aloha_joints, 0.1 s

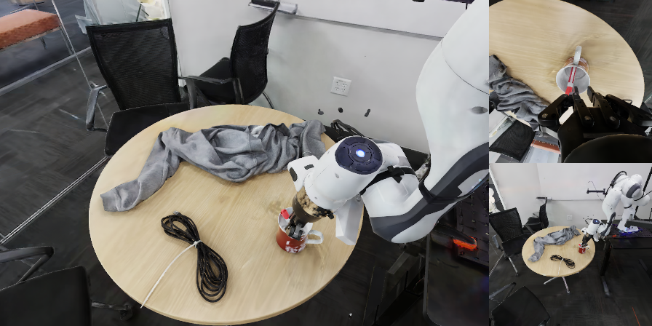R joints 48 48 -23 -134 -5 188 33, 489 162 121, 26 -15 -95, -5 98 -17, 28. Camera 412 578 756, 32 -63 -71, -90 -44 -1
[0.845, 0.834, -0.408, -2.330, -0.081, 3.274, 0.572, 0.32]

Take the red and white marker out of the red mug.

[0.662, 0.755, -0.311, -2.403, -0.108, 3.341, 0.542, 0.31]
